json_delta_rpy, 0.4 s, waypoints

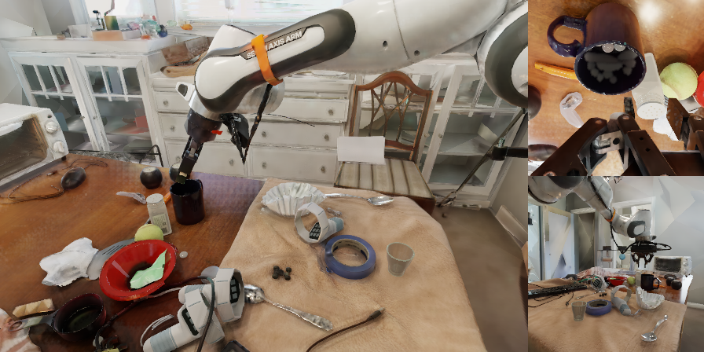R 868 119 157, 37 26 -89, -58 82 0, 37. Camera 384 532 507, 45 -73 -51, -85 -52 -1

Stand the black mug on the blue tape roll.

{"arm": {"position": {"x": 6.7, "y": 5.7, "z": -66.8}, "rotation": {"roll": 0.0, "pitch": -0.2, "yaw": 0.4}, "grip": 0.43}}
